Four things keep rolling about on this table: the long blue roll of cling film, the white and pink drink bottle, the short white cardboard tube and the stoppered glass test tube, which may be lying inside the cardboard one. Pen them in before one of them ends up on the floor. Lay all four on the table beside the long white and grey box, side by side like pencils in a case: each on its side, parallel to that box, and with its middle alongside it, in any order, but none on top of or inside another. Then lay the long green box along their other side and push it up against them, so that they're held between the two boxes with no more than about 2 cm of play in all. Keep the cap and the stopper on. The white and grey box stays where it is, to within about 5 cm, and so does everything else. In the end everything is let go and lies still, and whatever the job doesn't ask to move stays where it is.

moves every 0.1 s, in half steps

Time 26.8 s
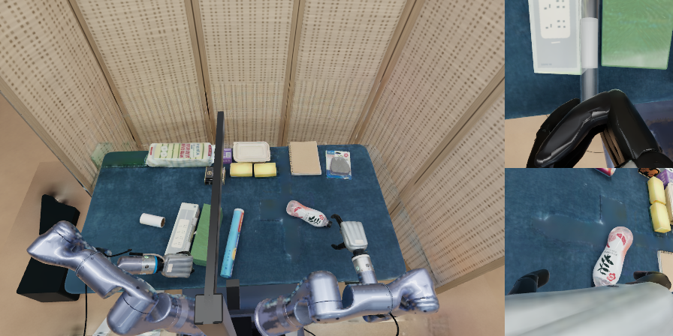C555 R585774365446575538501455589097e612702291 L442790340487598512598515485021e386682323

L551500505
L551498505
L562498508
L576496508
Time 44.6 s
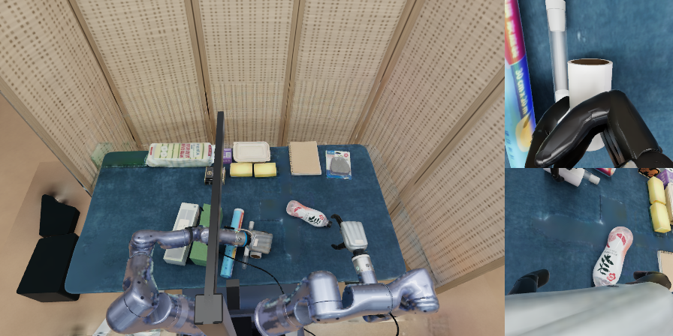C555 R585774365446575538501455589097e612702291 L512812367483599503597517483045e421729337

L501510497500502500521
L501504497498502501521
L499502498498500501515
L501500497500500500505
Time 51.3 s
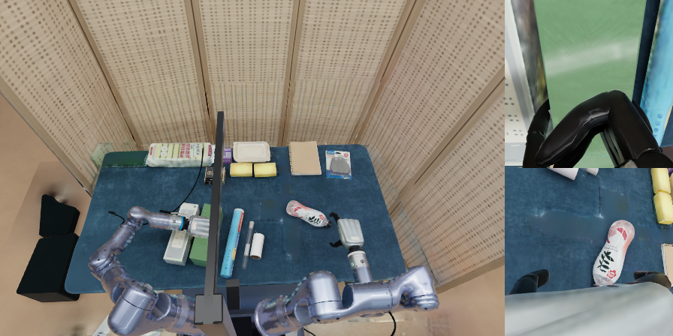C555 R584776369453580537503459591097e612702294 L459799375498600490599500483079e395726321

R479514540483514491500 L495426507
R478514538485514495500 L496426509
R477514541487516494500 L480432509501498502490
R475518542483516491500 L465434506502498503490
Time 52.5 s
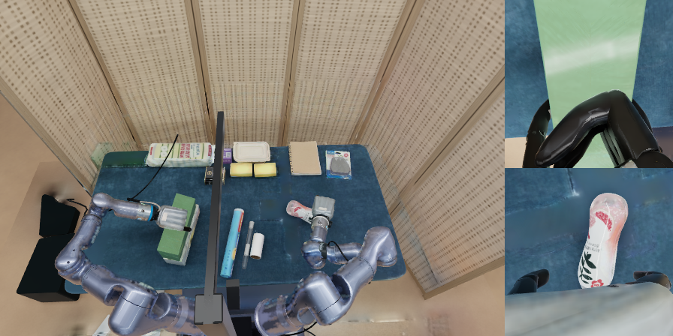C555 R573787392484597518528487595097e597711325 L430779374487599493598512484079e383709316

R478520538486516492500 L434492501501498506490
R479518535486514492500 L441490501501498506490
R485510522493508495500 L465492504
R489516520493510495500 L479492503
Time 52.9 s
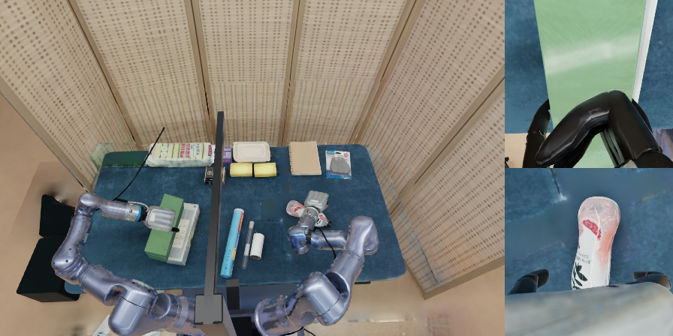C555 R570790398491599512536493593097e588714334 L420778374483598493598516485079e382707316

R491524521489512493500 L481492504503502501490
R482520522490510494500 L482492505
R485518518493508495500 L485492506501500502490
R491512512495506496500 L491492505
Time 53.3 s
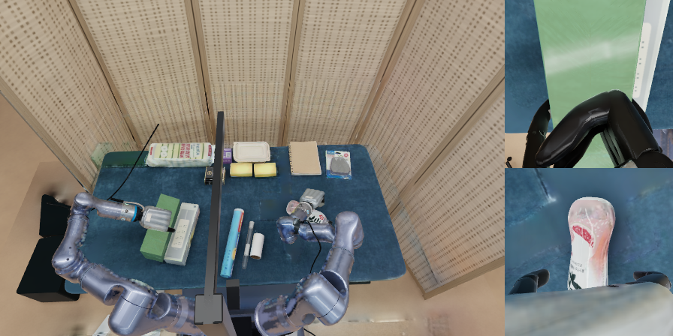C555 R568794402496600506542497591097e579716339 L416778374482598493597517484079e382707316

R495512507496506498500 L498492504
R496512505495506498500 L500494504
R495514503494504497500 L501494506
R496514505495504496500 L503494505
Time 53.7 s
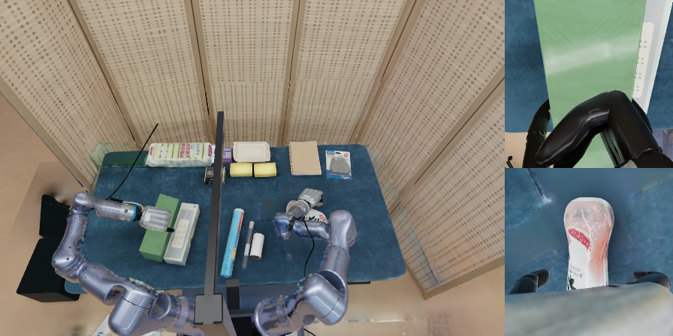C555 R568797403499600502545499589097e575718341 L416778374482598493597517484079e382706316

R495514503496506498500 L503494505
R495510503496504498500 L502494503
R497506502 L502496503
hold
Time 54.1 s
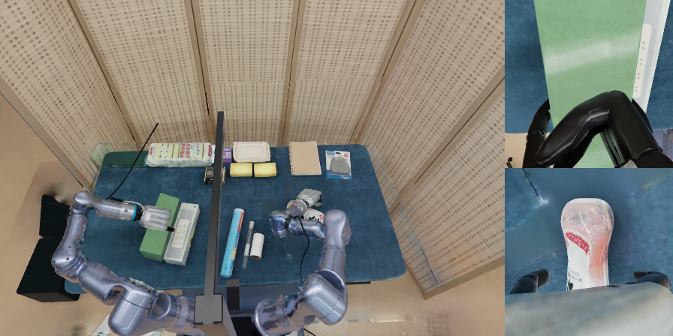C555 R568798403501600500547500588097e572719342 L416778374482598493597517484079e382706316

hold
hold
R500516500
R500534500
R499548498
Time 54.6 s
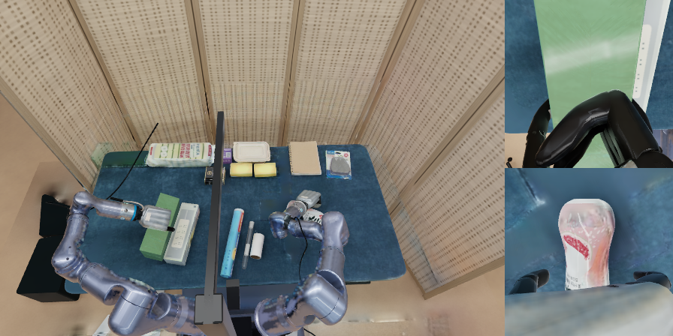C555 R567803403500600500547500588097e570722341 L416777374482598493597517484079e382706316

R501552497
R499534498
R499518498
R501514502
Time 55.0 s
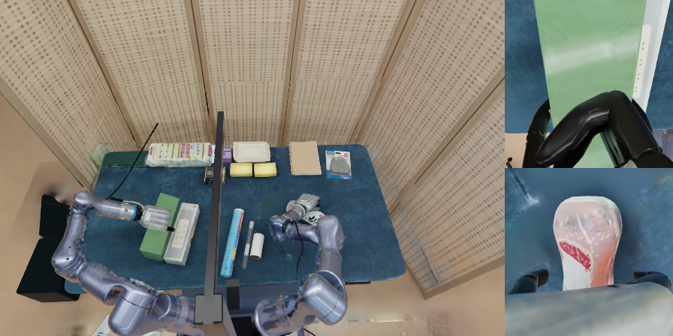C555 R567809403500600500547500588097e568725340 L416777374482598493597517484079e382706316

R500510500501500502460
R500504500501500502460
R502500499500500500460
R503500501500500500460
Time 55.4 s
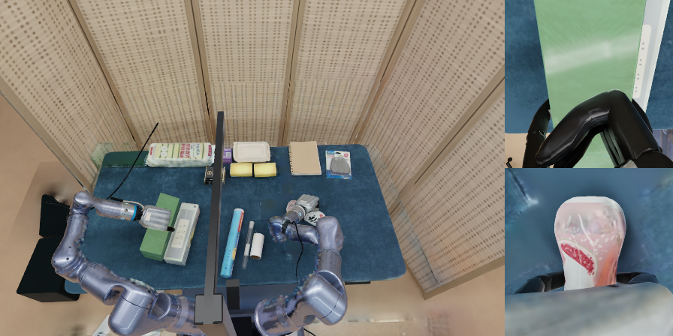C555 R567810403499600500547500588052e568726339 L416777374482598493597517484079e382706316

R503498501500500500460
R503498501500500500460
R503498501500500500460
R503484501
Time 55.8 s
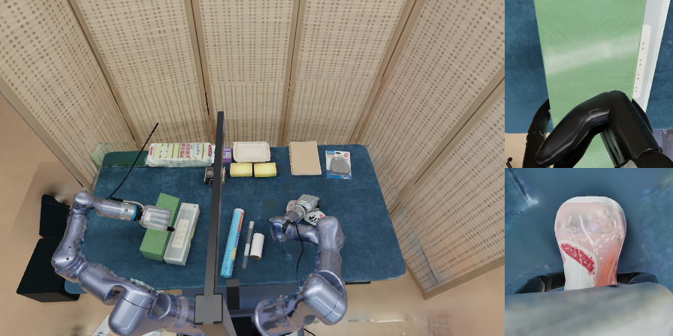C555 R567810403499600499547501588052e568725340 L416777374482598493597517484079e382706316

R501468502
R503452505
R503446505
R501466506
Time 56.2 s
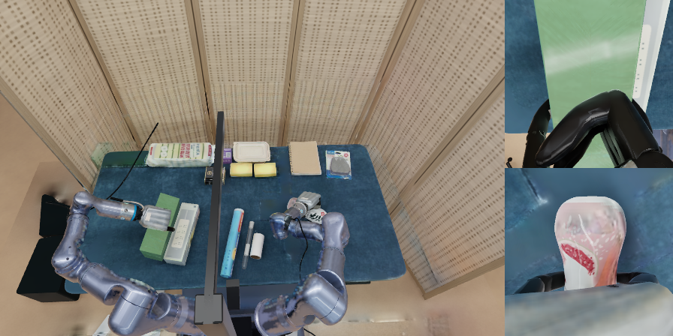C555 R567802403499600499547501588052e571721341 L416777374482598493597517484079e382706316

R501486506
R499496503
R499496503
R499496503
R499496503
R499496503
R499496503
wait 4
R480496497500490500490
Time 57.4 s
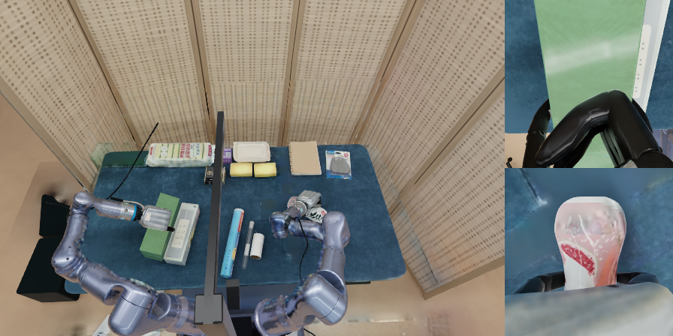C555 R566801403499600500546500589052e571721341 L416777374482598493597517484079e382706316

R459494496500480500490
R441494494499472498490
R434492494499468498490
R448494497500476500490
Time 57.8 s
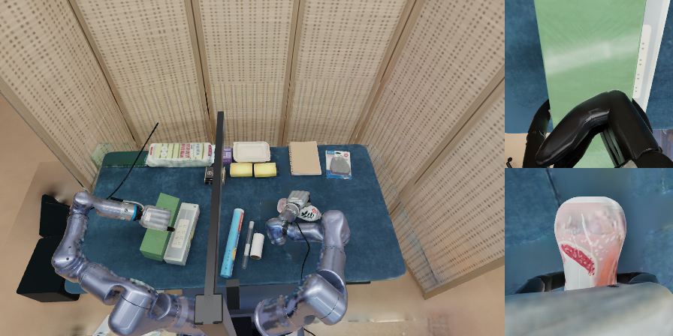C555 R555799402500600500529500596052e571719342 L416777374482598493597517484079e382706316

R449494495500476500490
R440494492500470500490
R446496494500476500490
R447494496500476500490
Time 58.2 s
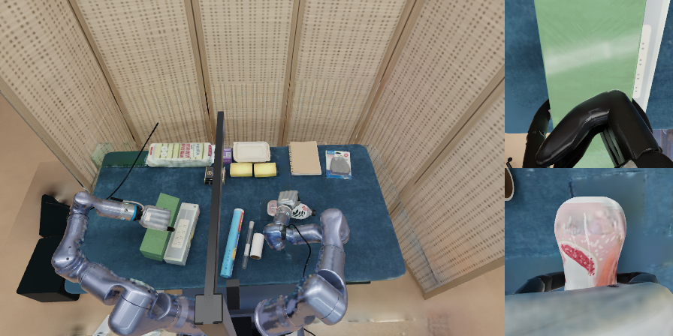C555 R544798401500600500512500599052e571718343 L416777374482598493597517484079e382706316

R437492494500470500490
R444496495500474500490
R448496493500476500490
R439494491500470500490
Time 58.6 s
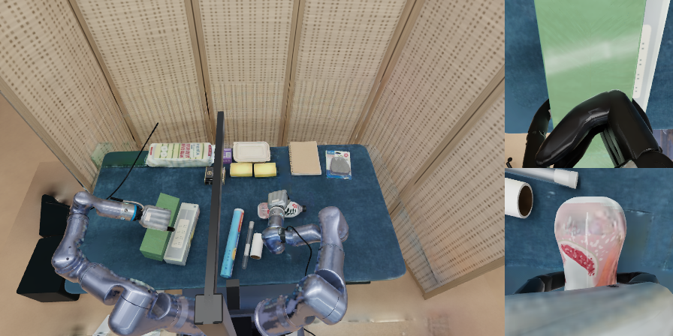C555 R533796400500600500492500600052e569716344 L416777374482598493597517484079e382706316

R443494493498474501490
R447494491500476500490
R440494488500472500490
R445496488498474501490
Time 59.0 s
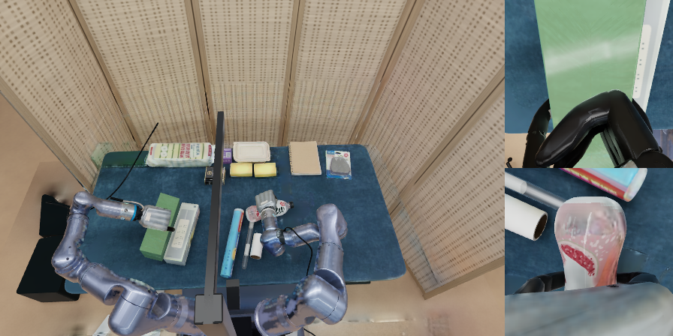C555 R520795398499600500473500596052e568714345 L416777374482598493597517484079e382706316

R447494488500474500490
R441494485499470498490
R444496483498476501490
R448496481500476500490
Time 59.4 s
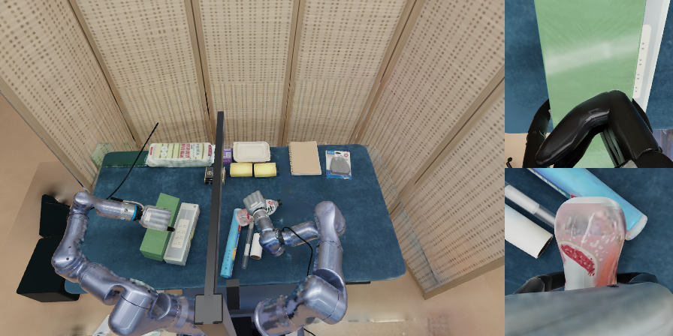C555 R510794396500600500457500590052e566712346 L416777374482598493597517484079e382706316

R442496480500470500490
R447496480498474501490
R449496479500476500490
R444496474500472500490
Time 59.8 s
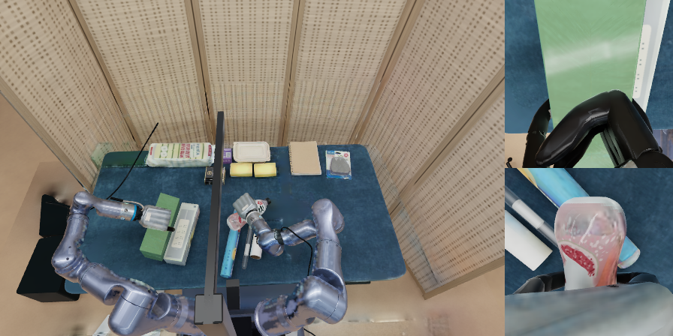C555 R499792392500600500441500580052e565710348 L416777374482598493597517484079e382706316

R449496476498474501490
R451496475500474500490
R445496472500470500490
R450498473500476500490
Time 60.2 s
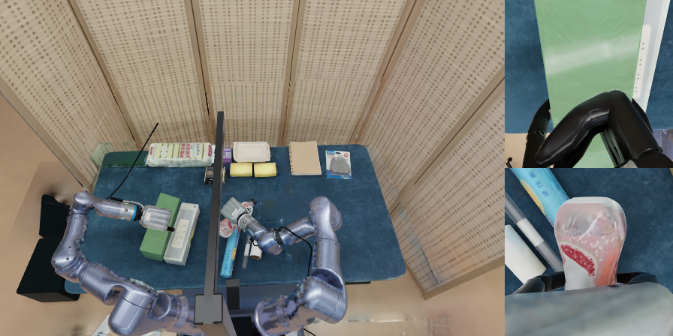C555 R488791386499600500426499567052e563707349 L416777374482598493597517484079e382706316

R452498477499476498490
R445498472499470498490
R451496475500474500490
R454500476500476500490
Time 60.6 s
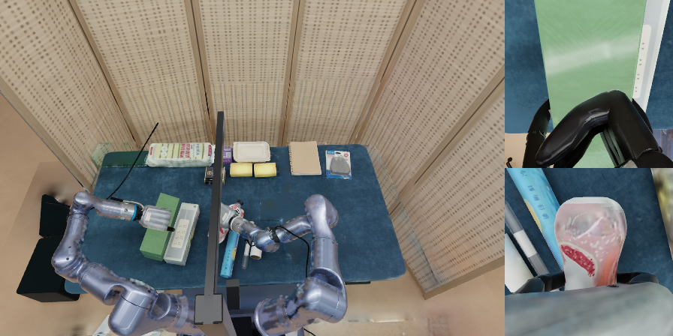C555 R478790382500600500415500552052e560705350 L416777374482598493597517484079e382706316

R446502473500472500490
R452502472498476501490
R450510473497476499490
R444516474500472500490
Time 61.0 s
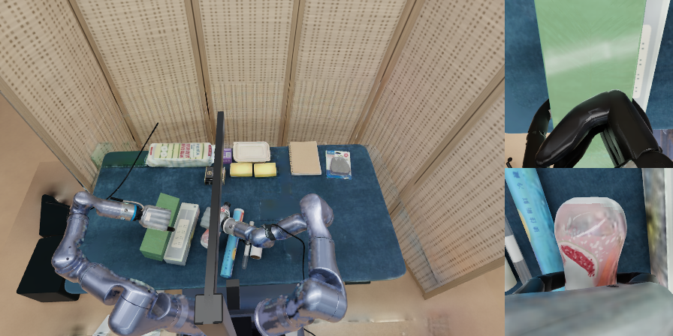C555 R468791377500600501407500536052e556706350 L416777374482598493597517484079e382706316

R453512474498476501490
R461530476498480501490
R463544484498480501490
R468548477497482499490
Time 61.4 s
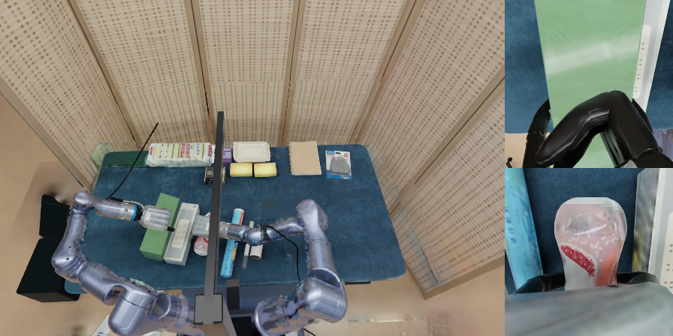C555 R460798373500600501402500520052e554713348 L416777374482598493597517484079e382706316

R482542485497490499490
R489534493
R495530496
R494524494
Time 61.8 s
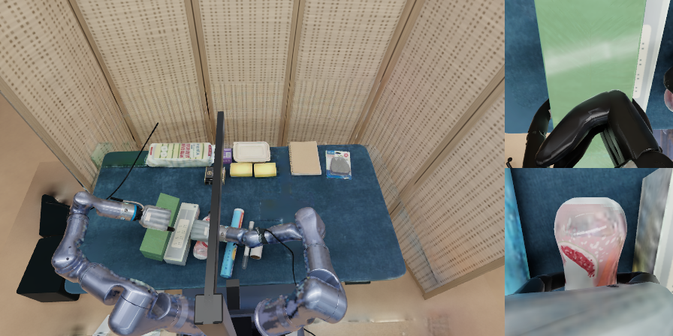C555 R458804372501600501401500517052e553721345 L416777374482598493597517484079e382706316

R496520493
R497516495
R497514495
R497514495
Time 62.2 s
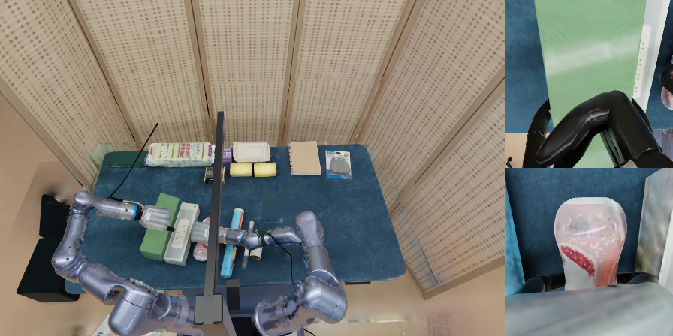C555 R457807372501600501401500517052e553725343 L416777374482598493597517484079e382706316

R498514497
R498514497
R498508497498502501530
R499504494497502502530
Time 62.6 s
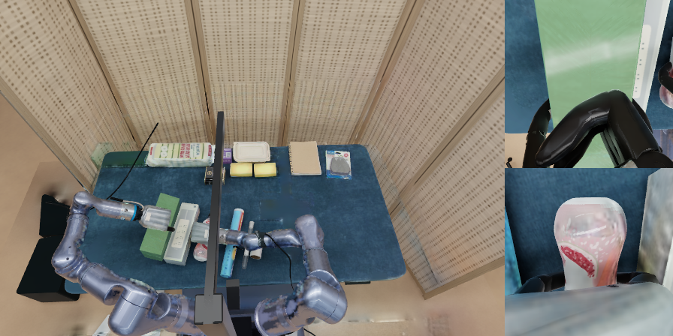C555 R457809372500600501402500517059e553728342 L416777374482598493597517484079e382706316

R499502494497500502518
R500506491496500500506
R501506493e497496502
R502506492
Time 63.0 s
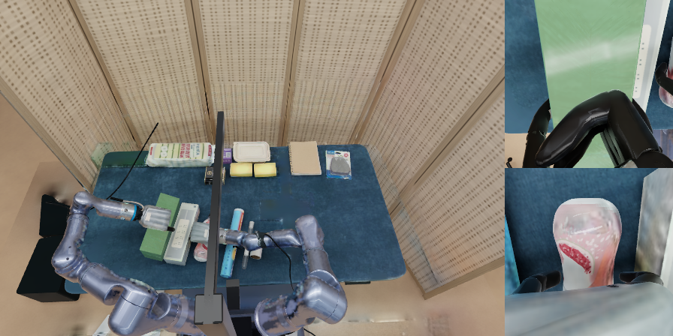C555 R457809372499600500402499518068e553728342 L416777374482598493597517484079e382706316

R502504496
R500502496
hold
hold
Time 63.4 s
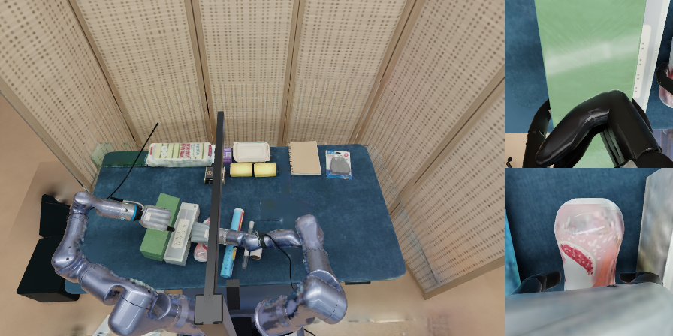C555 R457809372500600500402500518068e553728342 L416777374482598493597517484079e382706316

hold
hold
hold
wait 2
R500476500
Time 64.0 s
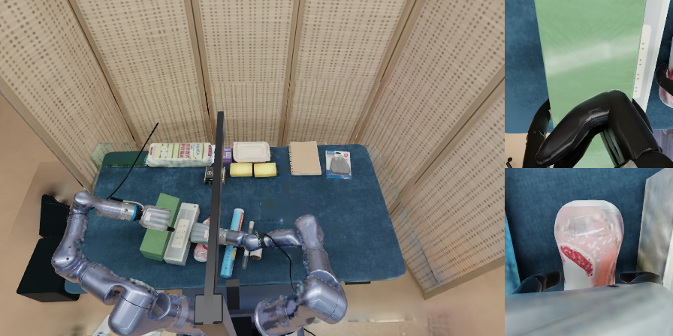C555 R457809371500600499402500518068e553726343 L416777374482598493597517484079e382706316

R500454500
R504436507
R510430506
R512428505
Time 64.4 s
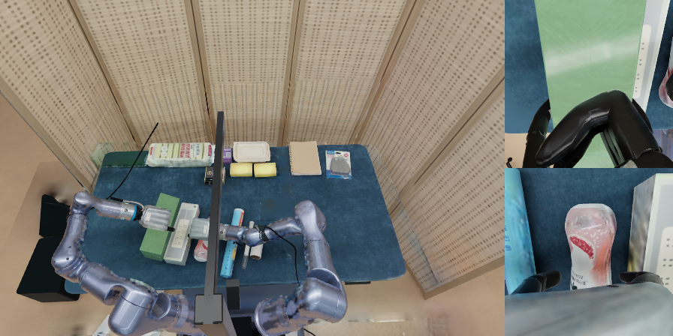C555 R458796371499600499402500518068e553712349 L416777374482598493597517484079e382706316

R528436505
R545442507
R551450508
R560466508
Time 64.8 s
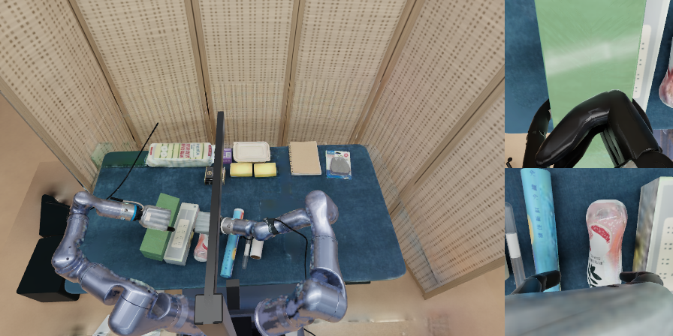C555 R466785371500600500401500517069e561700350 L416777374482598493597517484079e382706316

R569480504
R574486504
R572490505 L517500497
R573494507e574504465 L535502496
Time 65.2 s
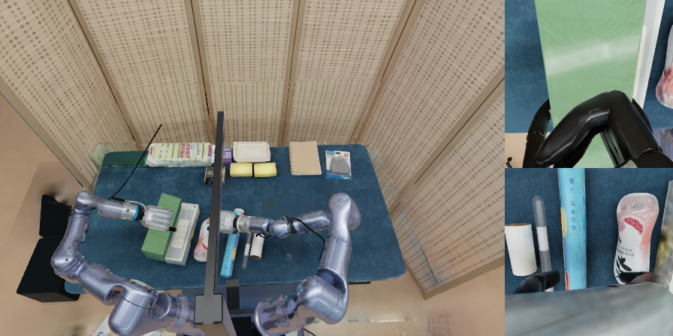C555 R480782371499600499402500518069e576699345 L419777374482598493597517484079e382706316

R575496506e577510457 L541504495
R547496506 L521504497
R546498504 L533504493501500497490
R557496502 L555506492
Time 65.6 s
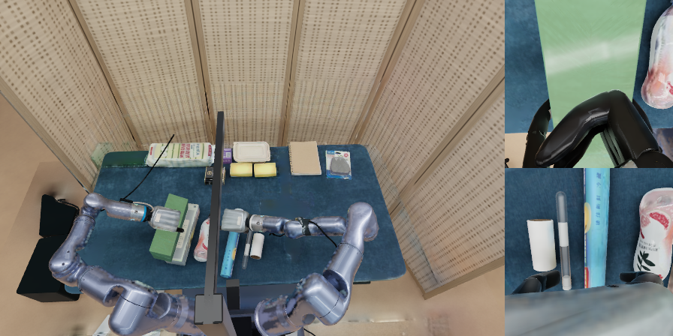C555 R492781372500600500401500517069e587703337 L427778373483598494597516484079e381707314

R575498506 L570506490500500496490
R548498503 L543506494
R547498501 L544508493
R559498503500504500500 L560508491499500498490
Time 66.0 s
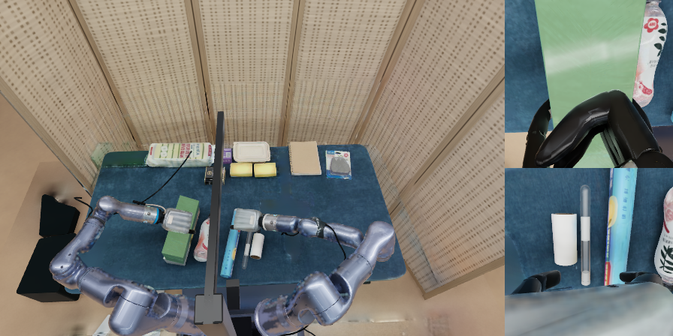C555 R503781372500600500401500517069e597709326 L438778371485599493598514484079e381708313

R574500504500508500500 L573506491
R548500503 L544504496
R547498501498506501500 L546504497501500497490
R559496503498506501500 L561508493
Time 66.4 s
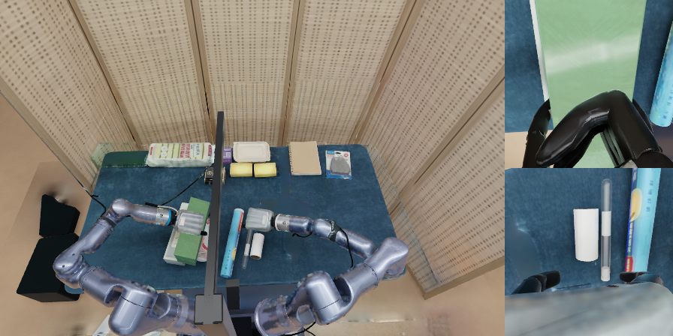C555 R514780373500600501402500520069e603713315 L450779370486599493598513484079e382710314

R574498504498510501500 L576506489500502496490
R549498502500506500500 L546504497
R549500502500506500500 L546504497
R562498504500506500500 L561506493501500497490
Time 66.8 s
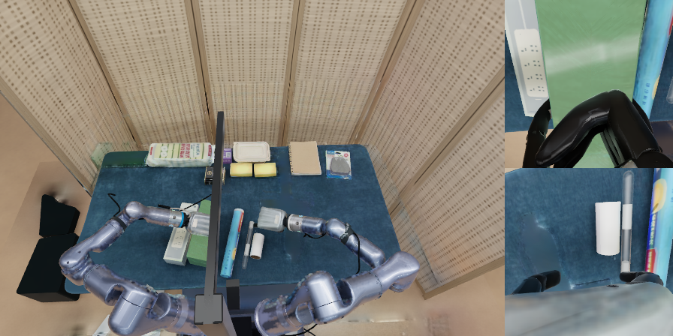C555 R525780373500600501403500524069e606714307 L461780369488599492598511484079e384712317

R575498506497508499500 L577504490
R548498503498506501500 L548504496
R549498502500506500500 L548502496501502497490
R561498502500506500500 L561506493
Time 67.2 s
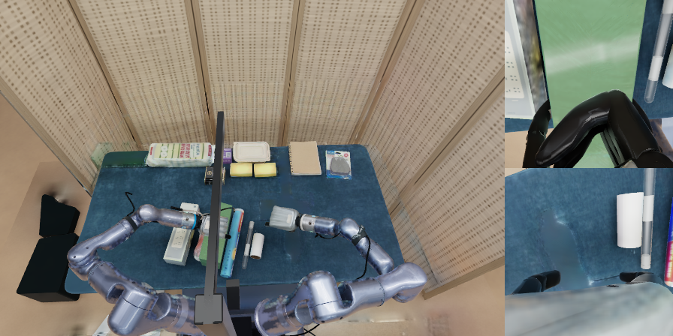C555 R537780373500600500404500527069e608714300 L473781367489599492598509484079e388713321

R575498506500508500500 L577502490500502496490
R549498502498506501500 L550502495
R548498500498506501500 L548502496
R561496502500506500500 L562506492501500497490
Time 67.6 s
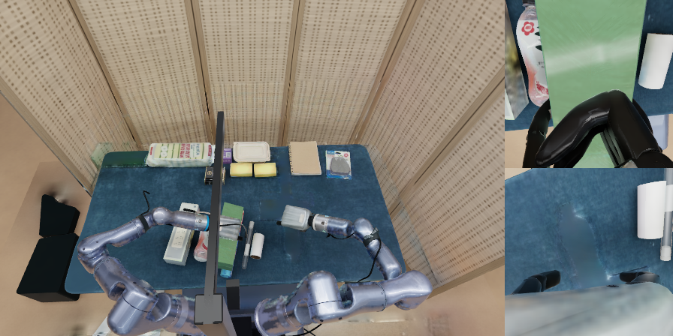C555 R548779374500600500405500531069e609714296 L484782366491599491598507484079e392714327

R576496505499508498500 L577502490
R549496502 L550502495
R549498502500506500500 L551502496502502496490
R561496502501506502500 L562506492
